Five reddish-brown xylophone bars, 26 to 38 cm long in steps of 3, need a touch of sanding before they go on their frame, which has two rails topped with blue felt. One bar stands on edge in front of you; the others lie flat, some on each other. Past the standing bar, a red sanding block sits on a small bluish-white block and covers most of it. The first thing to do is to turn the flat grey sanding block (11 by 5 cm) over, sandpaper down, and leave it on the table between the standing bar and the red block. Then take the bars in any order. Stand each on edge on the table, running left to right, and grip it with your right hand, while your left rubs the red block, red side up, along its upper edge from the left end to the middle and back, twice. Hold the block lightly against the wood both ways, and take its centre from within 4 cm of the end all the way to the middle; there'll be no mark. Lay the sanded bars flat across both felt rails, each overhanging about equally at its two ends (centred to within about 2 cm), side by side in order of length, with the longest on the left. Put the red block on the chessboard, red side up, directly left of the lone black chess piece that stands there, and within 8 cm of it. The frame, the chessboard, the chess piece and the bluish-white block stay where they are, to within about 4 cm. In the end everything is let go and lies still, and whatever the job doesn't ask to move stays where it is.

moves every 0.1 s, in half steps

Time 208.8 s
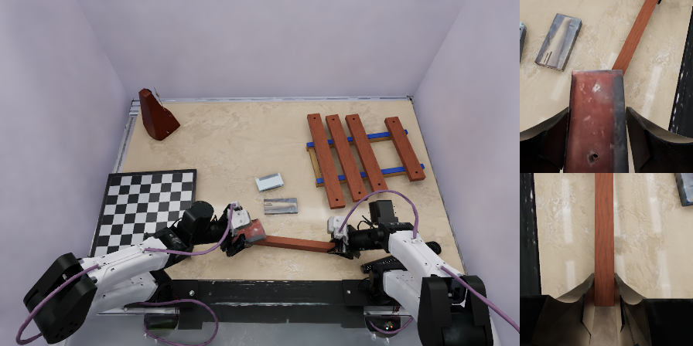C559 R541735323418557511512499599020 L484723330583548529533501405062

hold
hold
hold
hold
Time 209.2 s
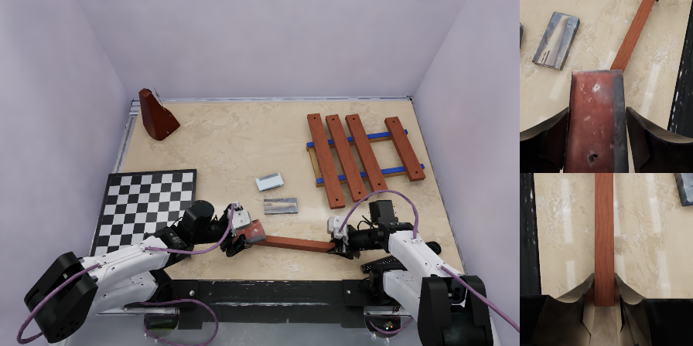C559 R541735323418557511512499599020 L484723330583549528531501405062

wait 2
L489498501499498502490
L477496500496498505490
R499500498493498504490 L458474515500492506490
R498500493486498505490 L446450529505490504490
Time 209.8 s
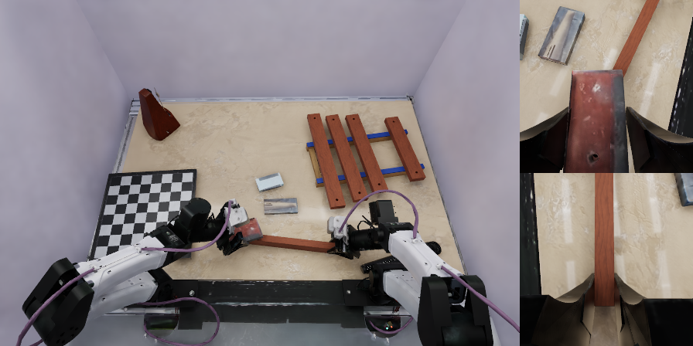C559 R541735323418557510512500599020 L480721332581550530535501406062

R497496495467498507490 L431440545512484501490
R498494493450496507490 L422446551515482500490
R500492494433496509490 L410474548513480504490
R502490494427496509490 L405492544513480506490
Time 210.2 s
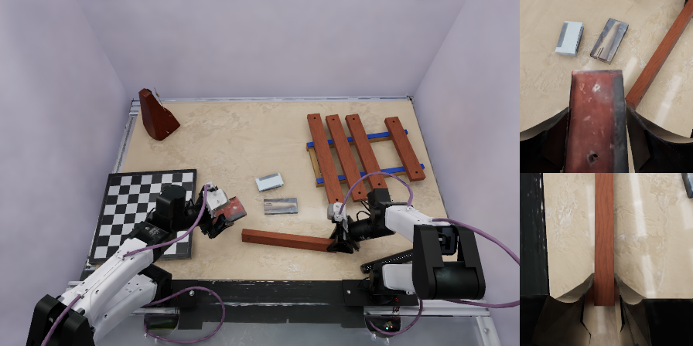C559 R541734325416554496512526596020 L467712343576545547549509413062

R502492494432496506490 L399500536513480506490
R503492497438496506490 L396502530513480506490
R502496499456496502490 L393504520515478506490
R504498501468496502490 L393508512514478508490
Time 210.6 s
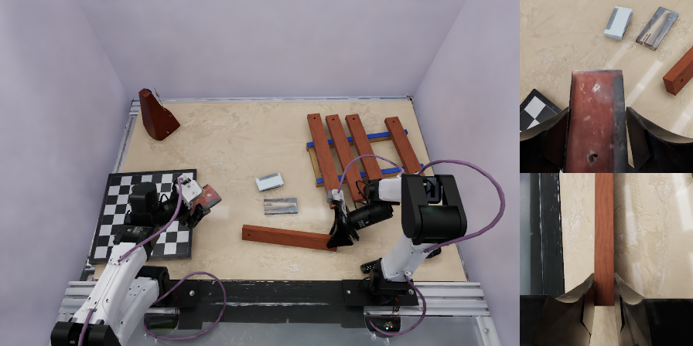C559 R541734327414547481511554583020 L448709352564542565564518425062

R504498501490496499514 L394514500512478510490
R505500504503496497505 L395522490508478510490
R504498507516496494518 L400526479506478510490
R502490509524498496509 L404528471503478511490
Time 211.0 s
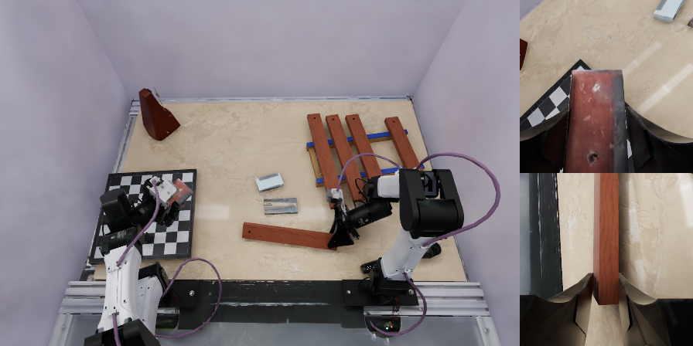C559 R542735327415548479511555583029 L430708354549540578575527439062

R499486510534498497524 L411528463503478511490
R499484512538498496518 L416528458501478511490
R496480507534500497529 L422524453501478511490
R495480505530502498518 L426522451501478511490
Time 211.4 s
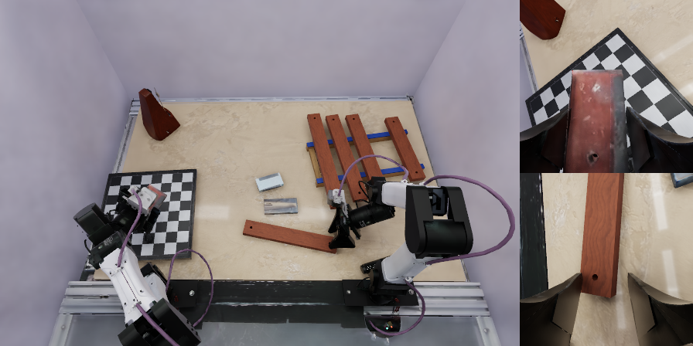C559 R543734330417554489512538592057 L411710350529540587583536457062

R485464502518508497522 L431518448503478511490
R477448502508512494511 L435516451503478513490
R447434519511520482506 L443522451503480513490
R427428532514528473500 L451530453501480513490
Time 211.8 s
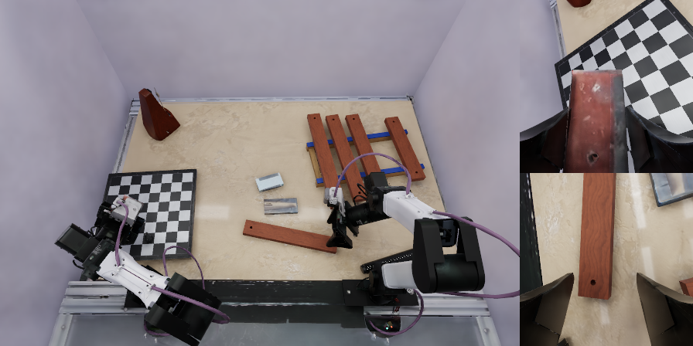C559 R539728333421562500516520597079 L394711341504540592585547476062

R394442537525530461500 L462540456500482506490
R381462542532534453500 L472550457499484502490
R377482539531528448493 L493554467500490494490
R381486542535524449493 L504550476499494487490
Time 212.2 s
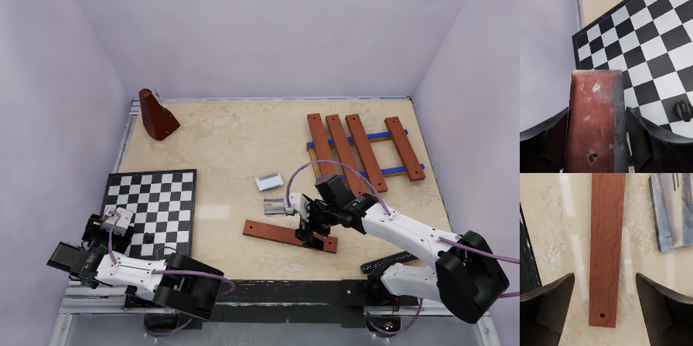C559 R520725332439579508516502599075 L385715335490541591585551486062

R406494534525518461495 L519536493501500488490
R428504520516510473500 L525528501503504488490
R461504512506508485500 L528524504503504488490
R481502509502506492500 L526522503503504488490
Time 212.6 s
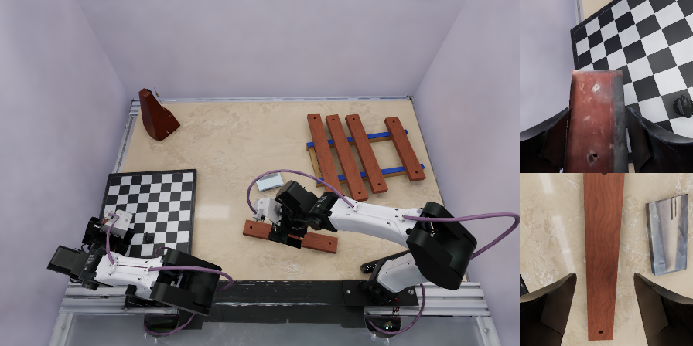C559 R511729334454588515517492598073 L385716334489542590585551487062

R488490507 L524520503503504490490
R484484504 L524522503503504488490
R483480502 L522518502503504490490
R483480502 L516508502502504492490
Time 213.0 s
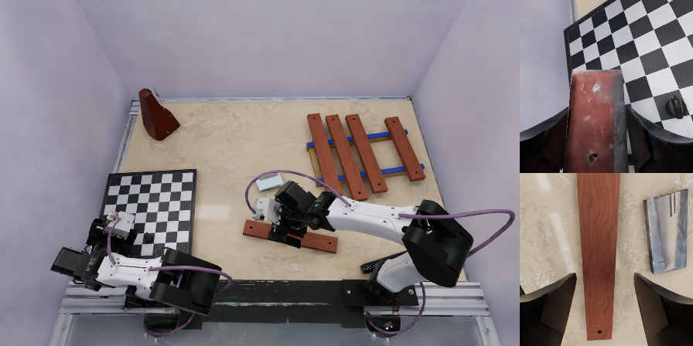C559 R511729335456588516518491598073 L387718334491541591587548487062

R482480499 L510502503
R482480499 L506500502
R484482500
R492490498
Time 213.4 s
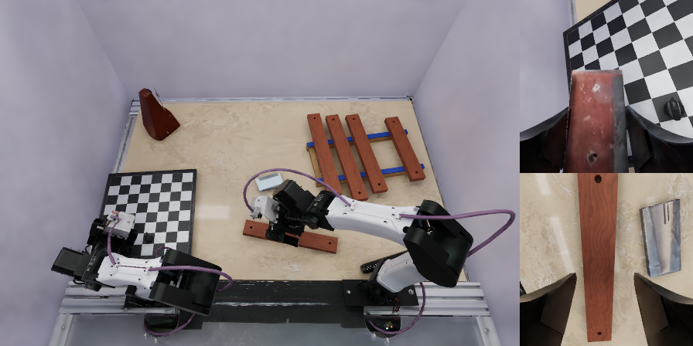C559 R509727336454587517519490598073 L387718334492540591587547486062

R499496496
R504500495
R504500495
hold
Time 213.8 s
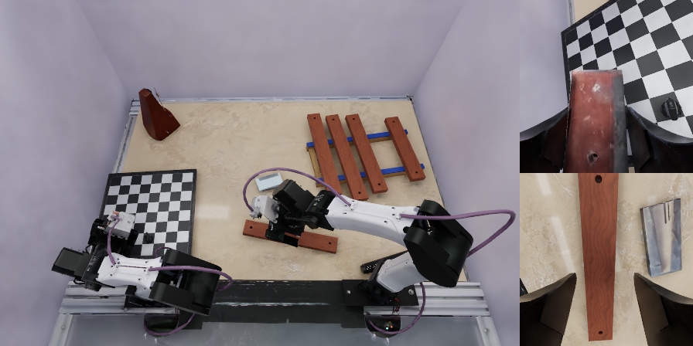C559 R509727335455588517519491598073 L388719334493541591588546486062

hold
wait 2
R501506498498500499500 L498504499499500498490
R502512499497500497500 L498510499498500491490
R508532494492502492500 L502524501494500478490
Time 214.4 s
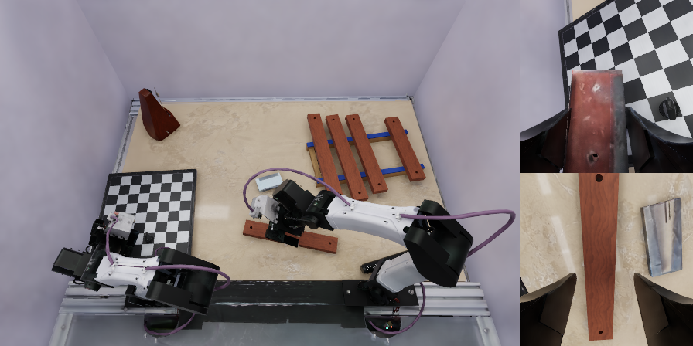C559 R509727335455588517519491598073 L388719334494541591588545486062

R515552492488502484500 L504536501493500467490
R517566490484502481500 L503538503490500460490
R520570489483502479500 L499538502490500460490
R517550492488502484500 L495530503493500467490
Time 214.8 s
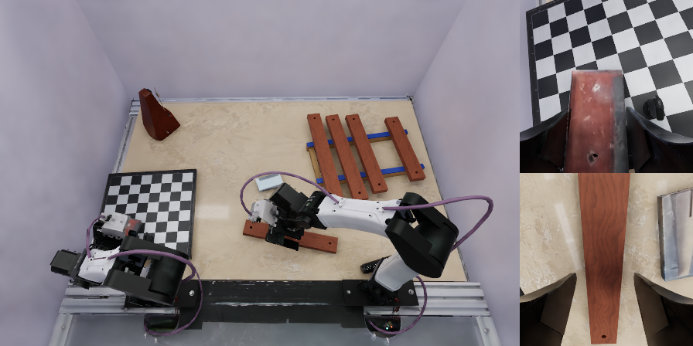C559 R511735333463592511519496598073 L391728333506547588597519483062

R512534495492502490500 L493526502493500473490
R506518500495502495500 L491518504495500482490
R506512502 L489514503496500484490
R506512502 L489510503496500491490
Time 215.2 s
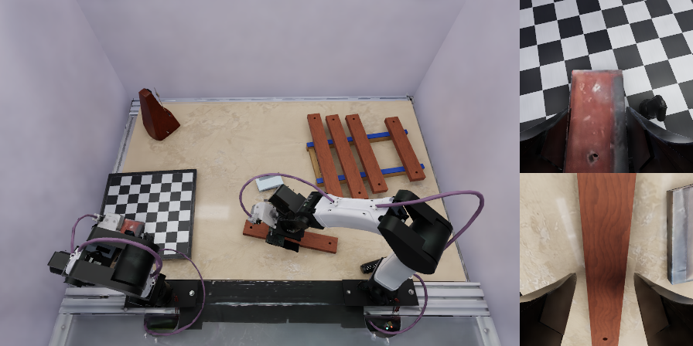C559 R512737333465593509519497598073 L391731334513547587598504483062

R504510501 L489510501496500493490
R504510501 L492506500496500499514
R504510501 L492506498496500501513
R504508501 L492504498495500503513
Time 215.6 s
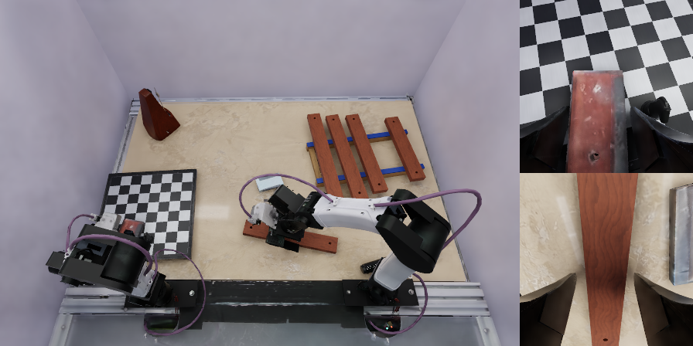C559 R512738333466594509519498598073 L391732334515546587599501483074

R502504501 L495506496
R499500502500502500494 L495496496497500512500
R499498502499502502494 L495488496499500518500
R499500502499502502460 L492466498504498536500
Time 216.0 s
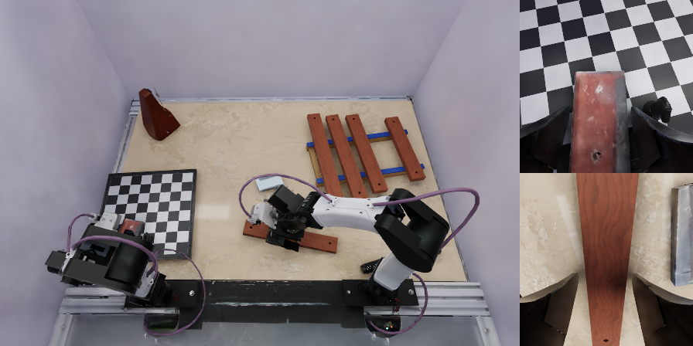C559 R512738333466594508519498598068 L390731334513547587598504483074

R502500501500500500460 L495452496507498550500
R500500500500500500460 L502440494509496557500
R500500500500500500460 L502434494509494558500
R500500500500500500460 L503426497507492543507
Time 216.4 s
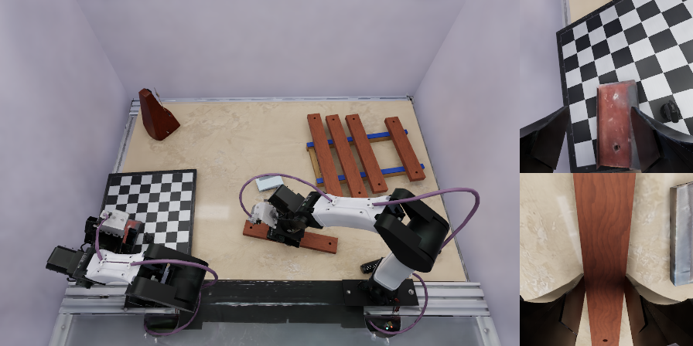C559 R512738333466594508520498598046 L387717335495540591589544485075

R500500500500500500460 L506424502503490528507
R508490492497500497490 L507434506499494510511
R518480486494500492490 L500436508499496504506
R523446484492498490490 L495458503498494499500
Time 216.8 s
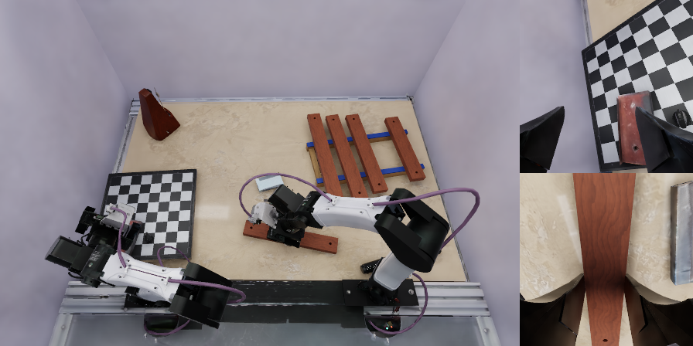C559 R513738332468594507520499598046 L388704337491536593581556486086

R523414484494498490490 L494484498497492497500
R535384501497498497490 L497504495495492495500
R542366522 L497506495495492495500
R568372554503504505490 L495504495497494497500
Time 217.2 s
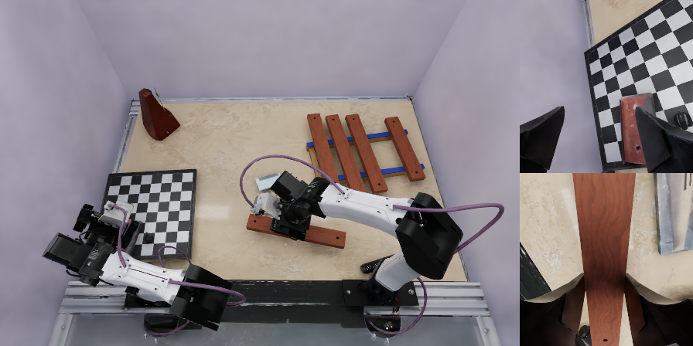C559 R516726333470595505522502598046 L388703337491536593582556486086

R588386572505508504490 L497504495497494497500
R609416586503512503490 L497502495497494497500
R618432593506516502490 L497502495
R620452598505518504490
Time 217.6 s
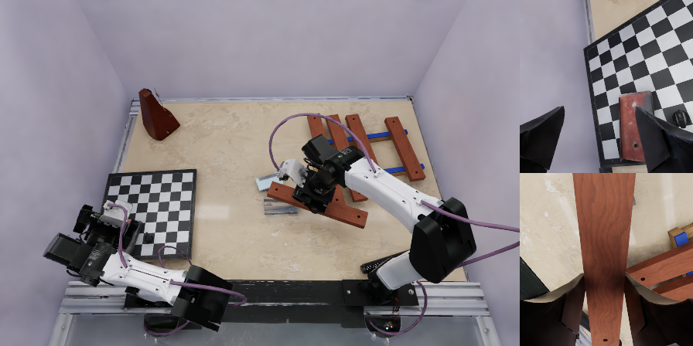C559 R533711351470594512538500592046 L387704337489538592583554488086

R619466603508520502490
R618480605504524501490
R620492608502530501490
R620492608502536501490 L499496502
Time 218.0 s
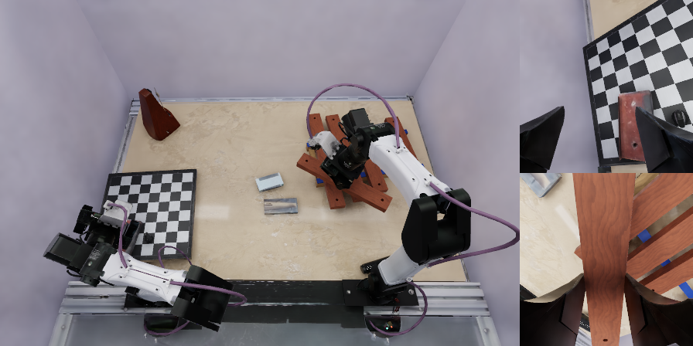C559 R554709368473594519558500582046 L387704337489538592584554488086

R622488608502542501490
R618486607504548501490
R616486605504552501490
R614488600504560501490
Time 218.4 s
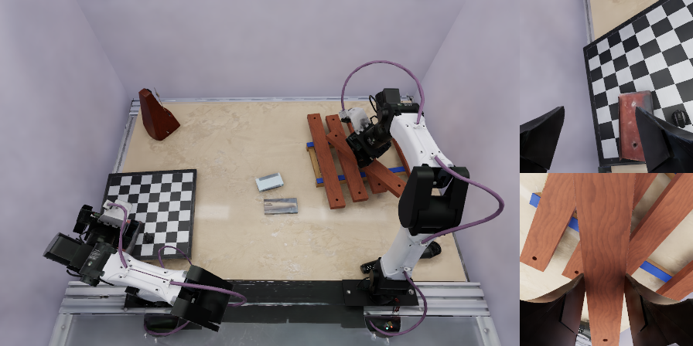C559 R574709386479594526577499563046 L387704337489538592584554488086

R612486597502566501490
R605496593504568499490
R600506590506568500490
R582528570507560498490
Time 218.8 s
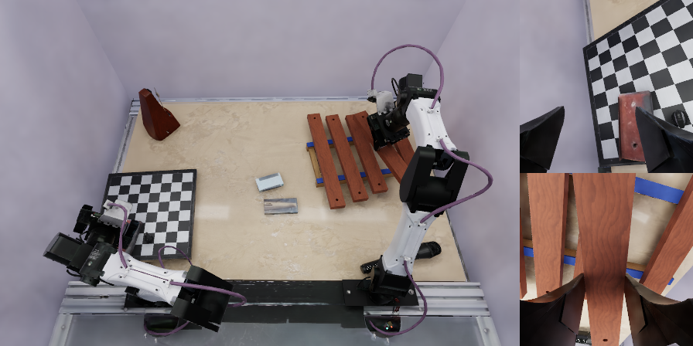C559 R590712401488594532594500535046 L388704337489538592584554488086

R570540563507552498490
R547536546507536496490
R534520536507522496490
R523498531510512494490
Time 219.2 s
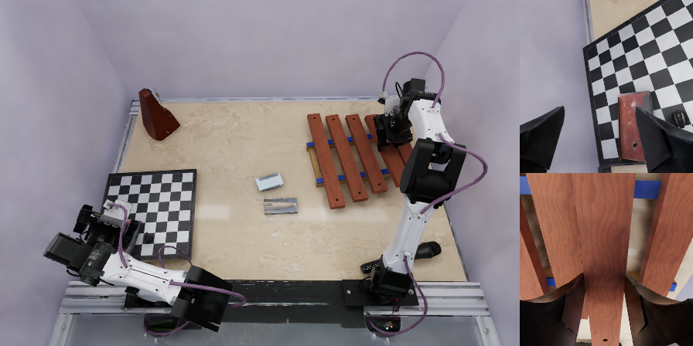C559 R596721404492595530598502518046 L388704337489538592584554488086

R515482527512508495490
R514476525512504493490
R513478522512504493490
R514478518510502492490
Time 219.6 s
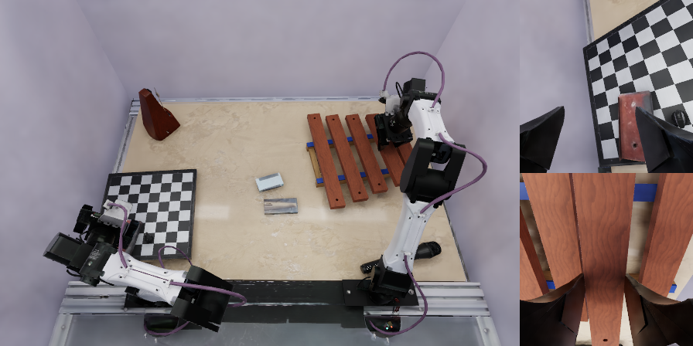C559 R596721405493595531599502517046 L388704337489538592584554488086

R514478518510502492490
R512480516510502494490
R509482513507502496490
R506486508505502497490
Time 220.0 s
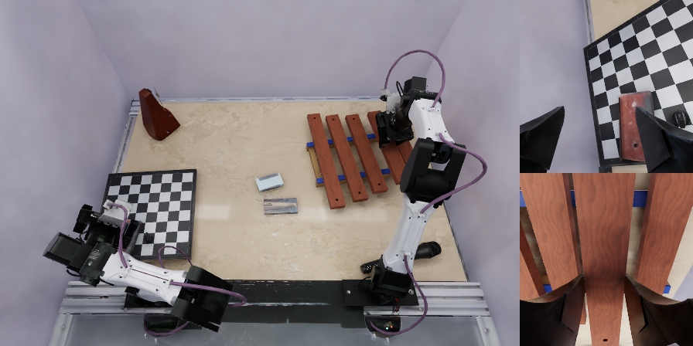C559 R597720407495594534599499516046 L387704337489538592583554488086

R503486505
R499490502
R498492499
R499496498
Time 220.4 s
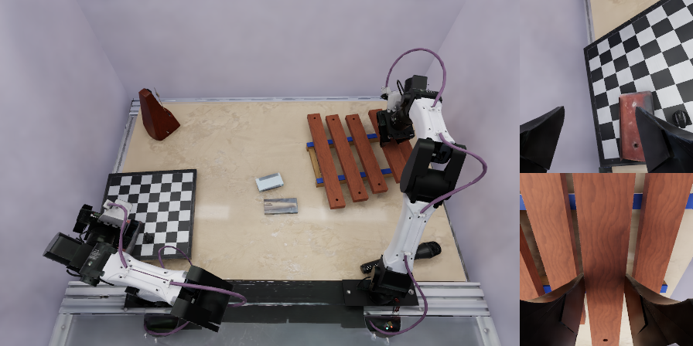C559 R598719408496594535599498515046 L387704337489538592583554488086

R499496498
R499496498
R499496498
R499496498
R499496498
R499496498
R499496498
R499496498
R499496498
R499500502502498501490
R501504504
R500516506504498499490
R502528507
R502544507
R502558501
R501562498
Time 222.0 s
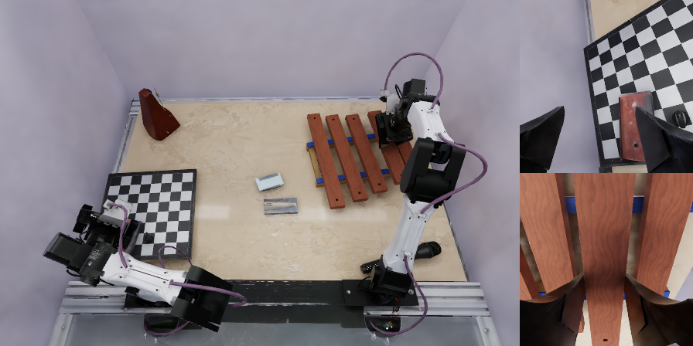C559 R598723408496593536599498515046 L387704337489538592583554488086

R501562496498498499490
R501550496
R501542496498500501490
R501538496496500501514
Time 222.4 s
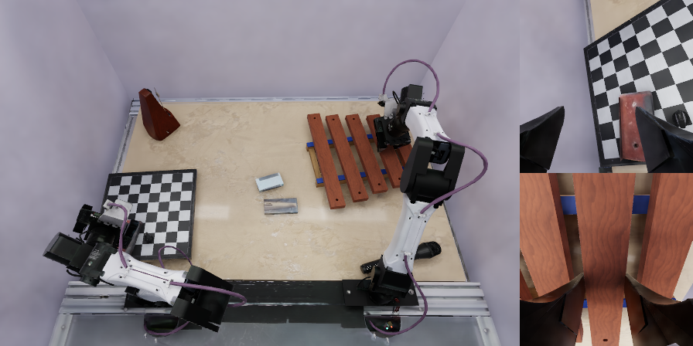C559 R598727408496593536599498515046 L387704337489538592583554488086

R500534494496498501511
R500532494496498501511
R500532492494500500500
R500524485493498502500
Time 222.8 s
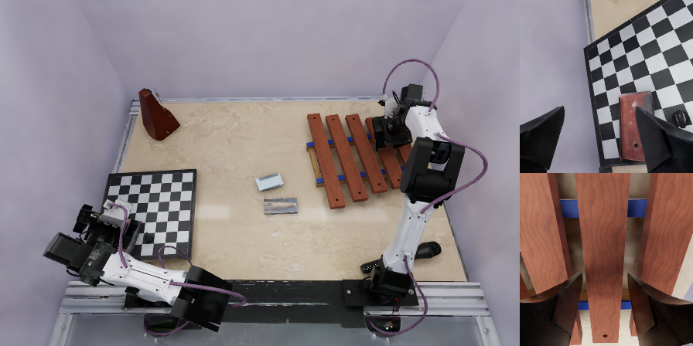C559 R598727409497593537599497515057 L387704337489538592583554488086

R498514483493498502500
R498482479496498501500
R496452476498498499500
R495418459500498500511
R495396445500498500511
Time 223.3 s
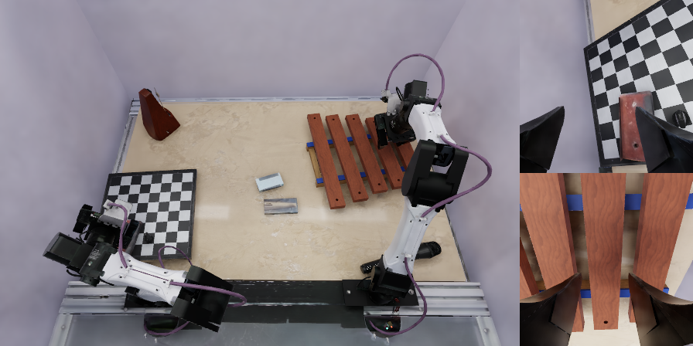C559 R598718407497592540599496515063 L387704337489538592583554488086

R496392431498498501523
R498398423496498501515
R499432437493496502516
R498462456493496502506
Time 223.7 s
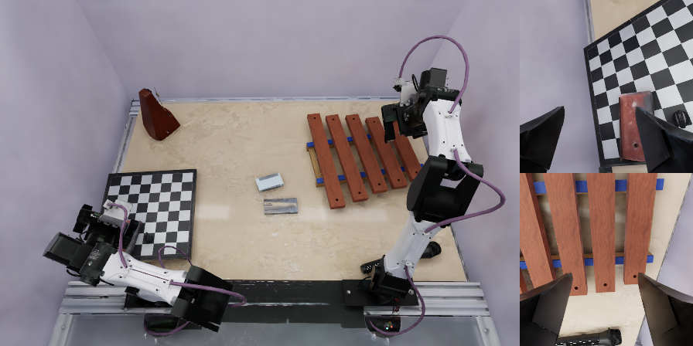C559 R599699399500589545599494513084 L387704337489538592583554488086

R495496474491494504500
R494516484489494503500
R495522488489494503500
R496520493491494504500
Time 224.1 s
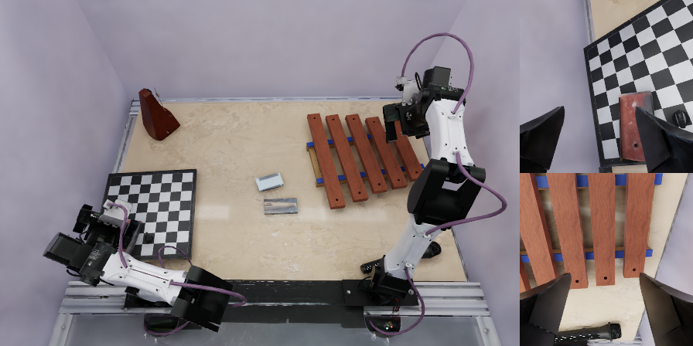C559 R599697397500590544599494513086 L387704337489538592583554488086

R496520493491494504500
R495520495491494502500
R497520497493496502500
R496520499493496502500
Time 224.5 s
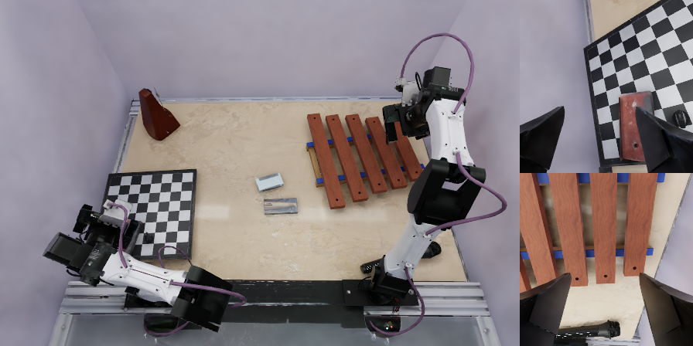C559 R599697396499590543599494515086 L387704337489538592583554488086

R498518501495498503500
R498518501
R499514502
R500508500
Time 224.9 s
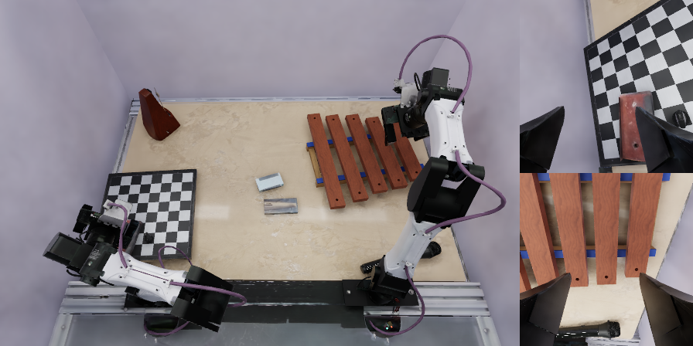C559 R598699396498591541599496516086 L387704337489538592583554488086

hold
hold
hold
hold
